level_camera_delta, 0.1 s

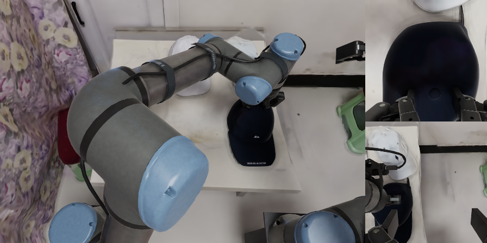R 404 482 399, 2 89 45, 100 -1 -3, 88. L 249 789 442, 0 100 0, 100 0 -2, 43. Camera 902, -1 90 45, 100 1 0

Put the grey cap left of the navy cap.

L499478500500500500501
